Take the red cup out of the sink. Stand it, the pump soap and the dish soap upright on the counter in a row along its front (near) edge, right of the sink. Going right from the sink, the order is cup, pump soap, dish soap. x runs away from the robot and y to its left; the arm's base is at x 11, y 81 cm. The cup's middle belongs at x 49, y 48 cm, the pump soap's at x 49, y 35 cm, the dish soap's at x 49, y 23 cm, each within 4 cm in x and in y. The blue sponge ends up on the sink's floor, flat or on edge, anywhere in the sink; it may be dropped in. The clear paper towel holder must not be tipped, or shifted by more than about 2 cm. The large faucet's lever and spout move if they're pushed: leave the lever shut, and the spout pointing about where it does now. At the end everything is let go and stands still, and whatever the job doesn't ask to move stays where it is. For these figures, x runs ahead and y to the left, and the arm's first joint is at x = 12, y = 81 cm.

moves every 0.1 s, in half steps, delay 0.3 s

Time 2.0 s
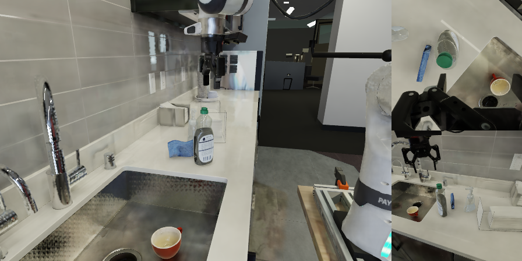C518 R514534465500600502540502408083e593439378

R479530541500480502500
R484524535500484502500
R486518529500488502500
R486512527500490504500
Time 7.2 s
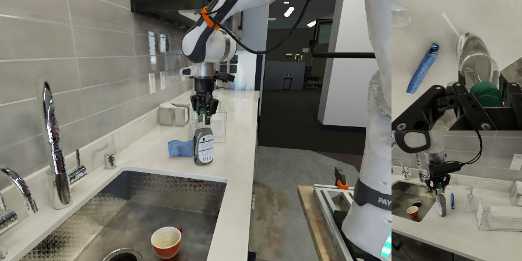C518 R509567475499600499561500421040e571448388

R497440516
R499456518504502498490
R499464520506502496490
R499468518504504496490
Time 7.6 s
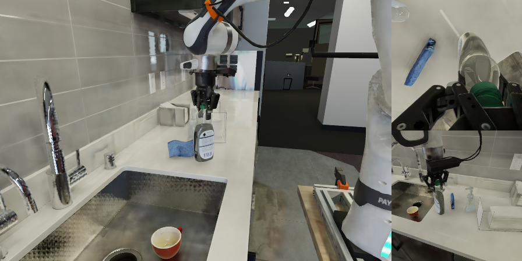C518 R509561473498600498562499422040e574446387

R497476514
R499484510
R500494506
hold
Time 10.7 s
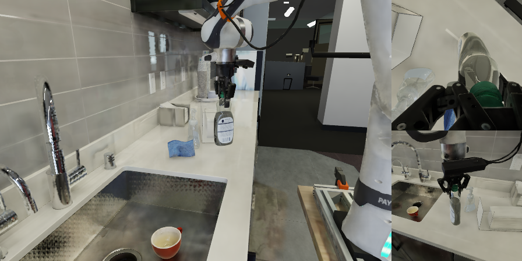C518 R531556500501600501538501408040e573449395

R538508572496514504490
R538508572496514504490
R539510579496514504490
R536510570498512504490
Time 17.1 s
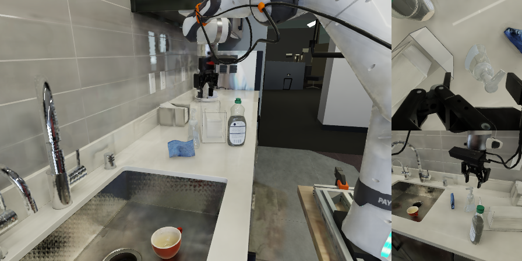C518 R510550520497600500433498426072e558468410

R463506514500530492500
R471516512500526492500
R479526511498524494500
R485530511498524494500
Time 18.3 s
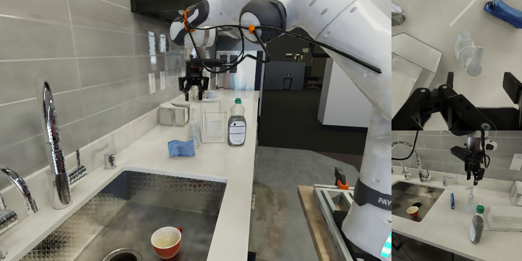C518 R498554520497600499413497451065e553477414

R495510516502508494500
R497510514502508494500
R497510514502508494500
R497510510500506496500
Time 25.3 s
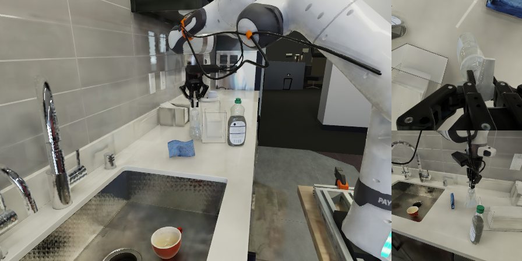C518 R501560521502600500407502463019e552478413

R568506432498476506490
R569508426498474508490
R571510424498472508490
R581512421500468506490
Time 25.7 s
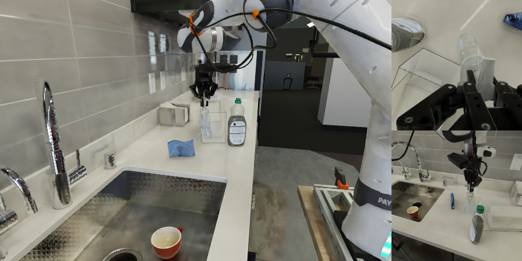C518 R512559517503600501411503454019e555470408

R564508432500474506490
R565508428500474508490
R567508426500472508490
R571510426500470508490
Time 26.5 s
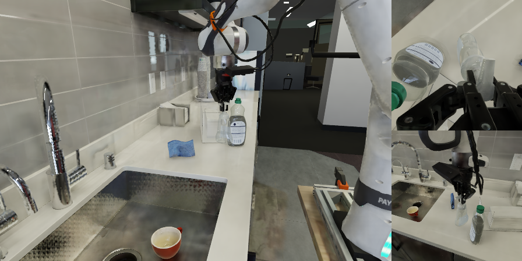C518 R533562507503600500422503438019e565456400

R512534461502480506490
R508530464502482506490
R504524468502484506490
R500520468502486506490
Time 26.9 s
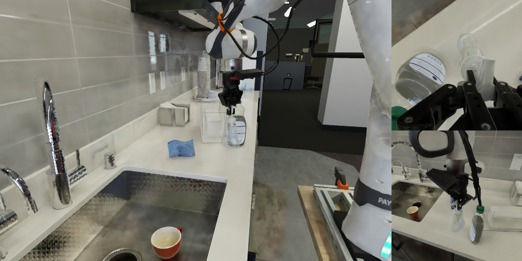C518 R538565503503600499426502433019e568453398

R498518470502486508490
R498518470502486508490
R498518470502486508490
R496512472502488508490
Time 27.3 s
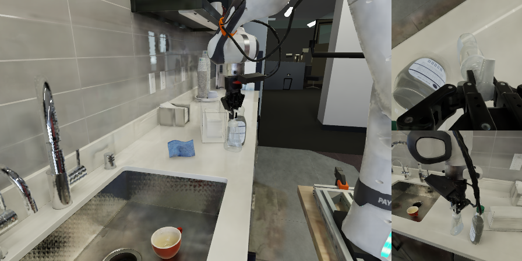C518 R541569501503600500428502431019e568453398

R494508474502490508490
R491504475500490508490
R489502477500492508490
R489502477500492508490
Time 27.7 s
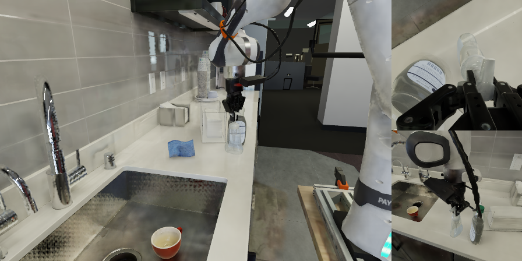C518 R542571501504600500430503429019e568453398

R489502477500492508490
R491500479502494508490
R497500484500496508490
R501498488
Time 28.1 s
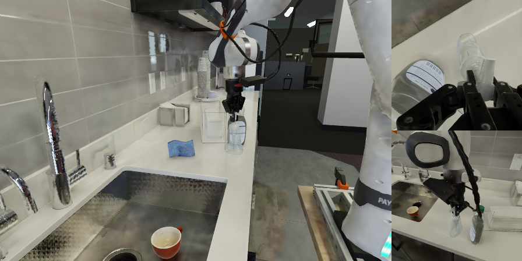C518 R541571500503600500431502428019e569453397

R500498494
hold
hold
R498504504
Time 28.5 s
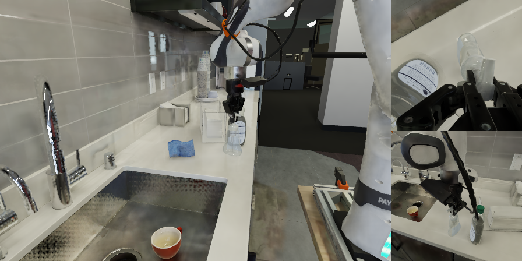C518 R541571497500600500433500426019e571451396

R500504504
R500504504
R502504506
R502504506
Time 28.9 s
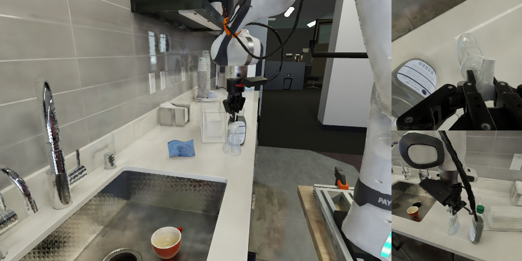C518 R540571497499600500433499426019e572450396

R502504504
R502504504
R500504504500500498540
R500502504502500498540
R500502506502500498540
R500500504500500498538
R500502502500500498529
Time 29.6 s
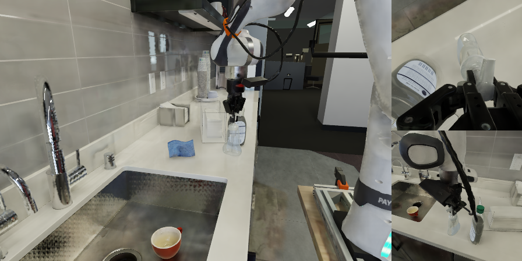C518 R541571497499600500433499426023e572451396

R500502500500500498521
R500500500500500498512
hold
hold
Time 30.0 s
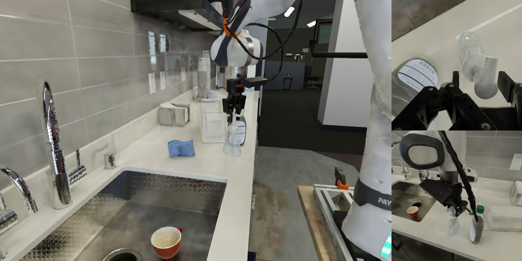C518 R540571497499600500433500426057e571451396

hold
hold
hold
hold
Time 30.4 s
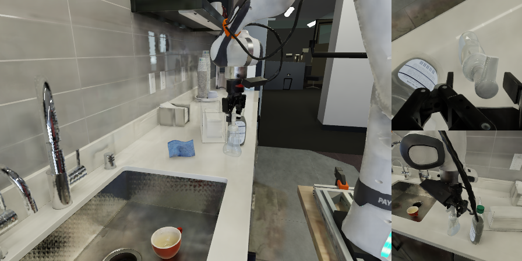C518 R540571498499600500433500426065e571451396

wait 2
R498454502500490498500
R490410501500480498500
R460402502498468500500
R434410496496460504500
R440438492496464504500
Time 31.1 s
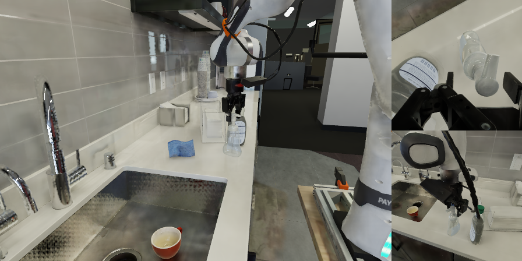C518 R540570499501600501435502424065e571451396

R434478492496464502492
R428508494494464500492
R418526499494462500493
R410538500494462500495
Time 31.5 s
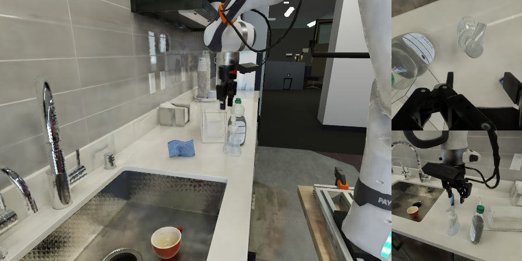C518 R532558500500600503447502415065e572450395

R406544500494462502495
R406546498494462502495
R432532502494472504500
R432530496494472504500
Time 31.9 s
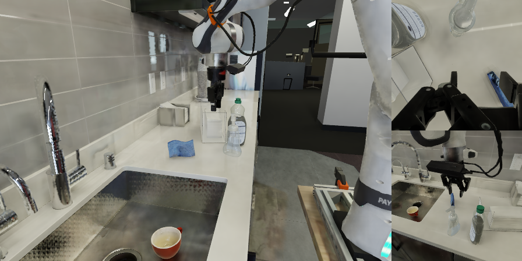C518 R520560499501600503462503408054e567453396

R429528490494470506500
R417530483494466506500
R433524484494474506500
R431526482494474506492
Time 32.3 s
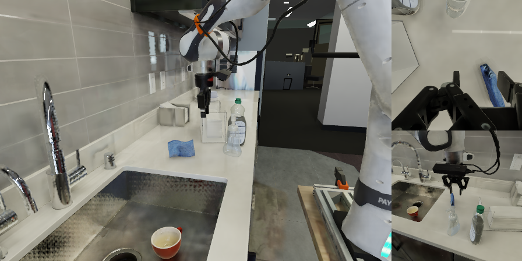C518 R509566498503600503476504403052e561458398

R427530477494472506492
R423530475494468506493
R433526478494474506500
R447532485496478506500
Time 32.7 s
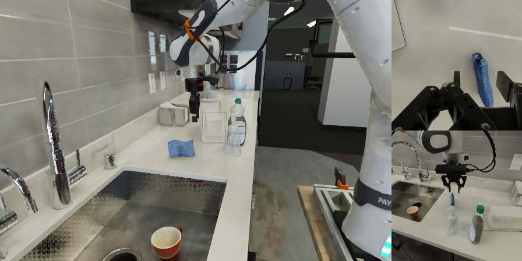C518 R499570495503600503489503401047e557461399

R462534492496480506500
R468536494496482506500
R472534498498484508500
R472530500498486508500
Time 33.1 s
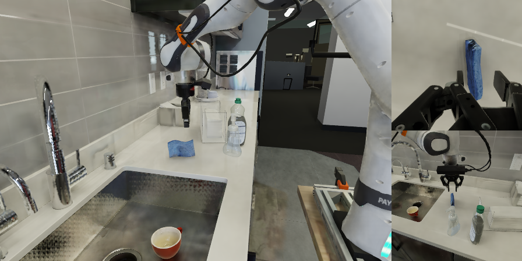C518 R491575491503600502500502400044e554464400

R474524500498488508500
R476520501497490510500
R476518503497490510500
R478518501495492510500
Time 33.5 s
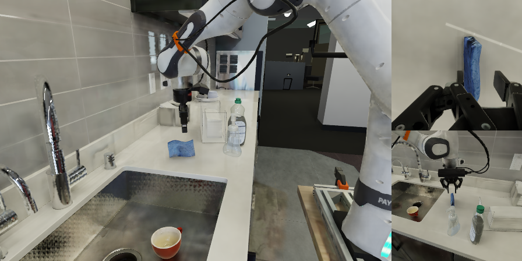C518 R489580490504600501507501400044e551467401

R478516501495492510500
R480512503497494510500
R482506503497494510500
R484504503497496510500
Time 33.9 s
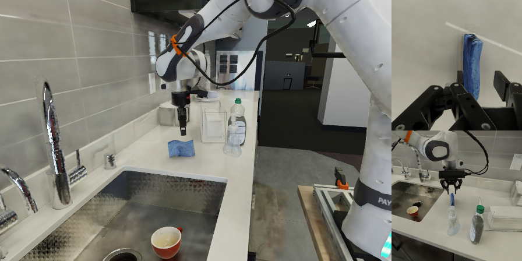C518 R488582489504600501510501401044e550468401

R486502503495496510500
R486500503496496508500
R486500503496496508500
R490502503498498508500
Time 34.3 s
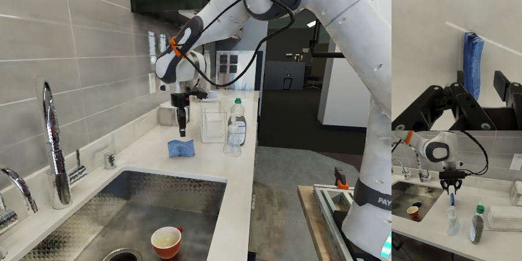C518 R487583489504600502511501401044e550469401

R492502502
R496502500
hold
hold
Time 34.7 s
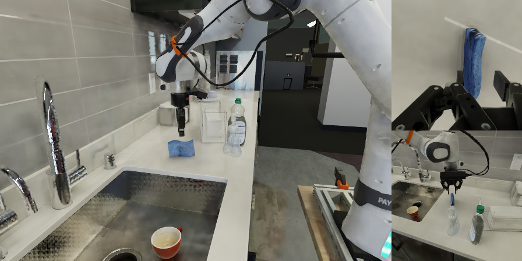C518 R486583490501600500512500401044e550469402

hold
hold
hold
hold
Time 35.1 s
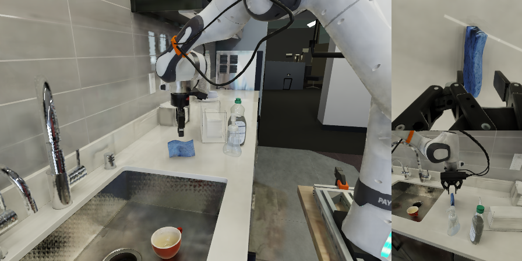C518 R485583490499600500513500401044e551469403

R502530498
R502560498
R502558498
R504562498500502498500
R504558498
R502546498
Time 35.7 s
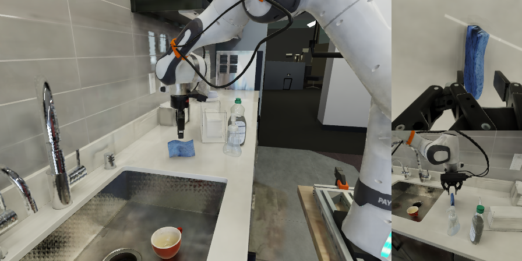C518 R485587490499600500512500401044e550471403

R500538498500504500500
R500526498
R500516500
R500508500500502502460
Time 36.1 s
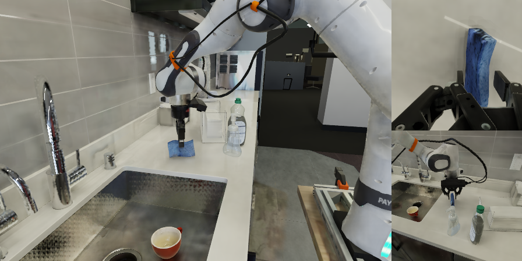C518 R485596490500600500512500401044e547475405

R500502500500502502460
R500500500498502502460
R500500498498502500468
R500498498498502500477
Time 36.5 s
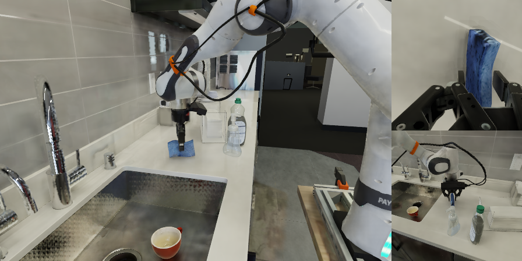C518 R485599490500600501512501401037e547476405

R500498498500502500486
R500498498500502500495
hold
hold
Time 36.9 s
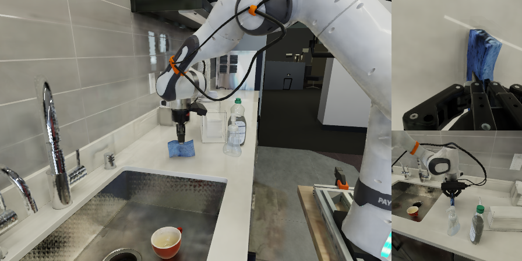C518 R485599490500600500511500401004e547476406

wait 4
R500482498
R500466500
R500438498
R502414498
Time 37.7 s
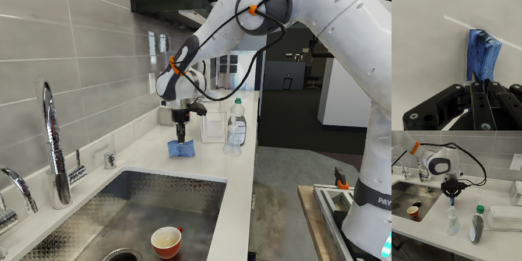C518 R485599490500600500510500401004e547476406

R508426495
R514448493498498494496
R520474493498498492496
R522492495498498492496
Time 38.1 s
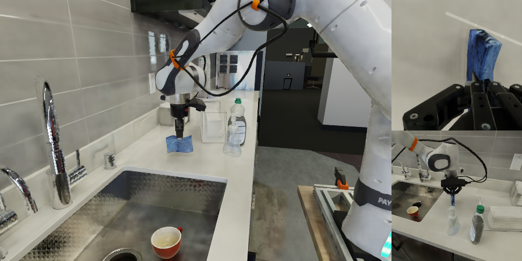C518 R483593490497600501510501400004e548474405

R524500495498498492496
R522500495498498492496
R520498497498498492496
R512496497
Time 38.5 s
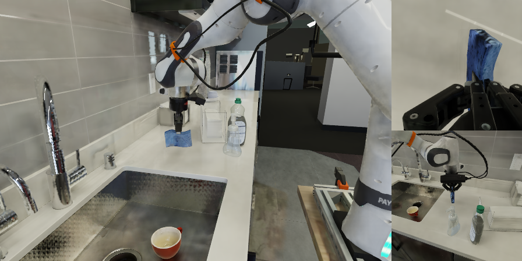C518 R482588490497600501510501400004e550471404

R506496498
R500494498
R496494498
R496496498
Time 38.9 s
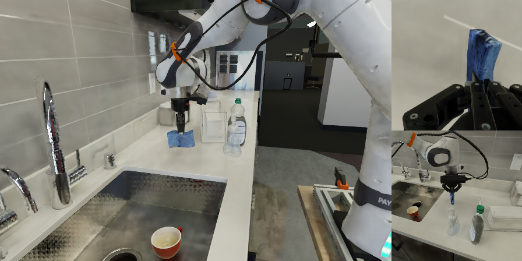C518 R485588490500600500511500401004e550471404

R496498498
hold
hold
hold
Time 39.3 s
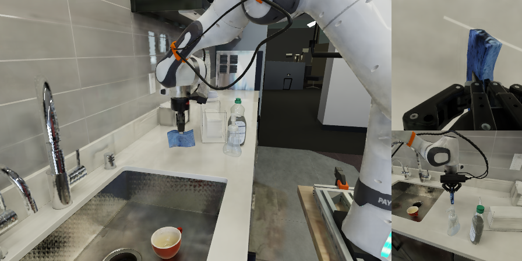C518 R485588490500600500511500401004e550471404

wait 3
R488502473500502502495
R475504446500504502495
R465506420500506502496
R472502434
R470504432502506502496
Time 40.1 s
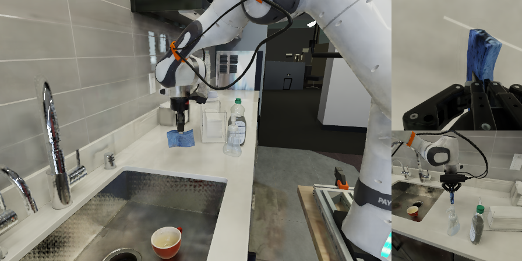C518 R485588488501600500510500401004e549471403

R472508432504506504496
R469512426506506504496
R474512436506504504496
R472512432504504504496
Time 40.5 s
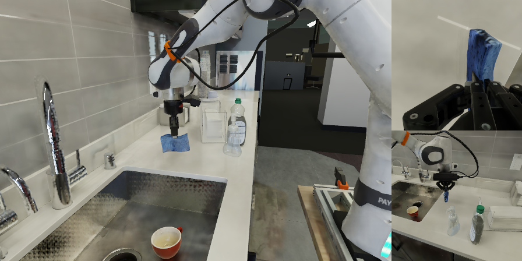C518 R479589477502600498508498400004e548469398

R470512428504506504496
R465512422504506504496
R470510434504506506495
R468514432504506506495
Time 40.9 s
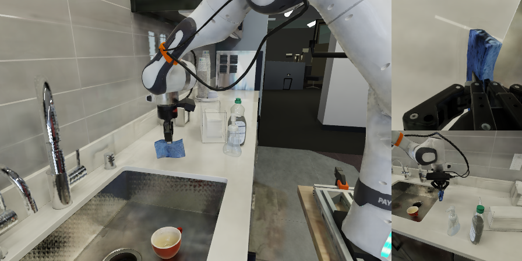C518 R475591467502600499505498400004e547467394

R468520430504506506496
R465524424504506506496
R470520436504504504496
R472532440504504504495
